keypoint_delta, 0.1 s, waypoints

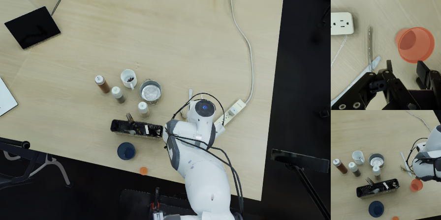R 118 1143 193, -5 100 -8, -77 -9 -63, 44. Camera 1284, 0 97 26, 100 0 0

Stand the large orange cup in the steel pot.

R509492490494500498501501505
